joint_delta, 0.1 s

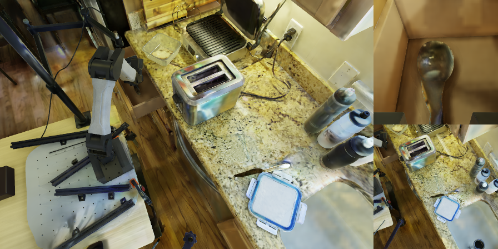R joints 51 145 75 23 -31 -25, 260 437 -130, -4 78 -62, 100 0 -6, 20. Camera 156 -398 826, 22 40 -89, 88 -48 0

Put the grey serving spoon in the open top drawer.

R504518514505506510480
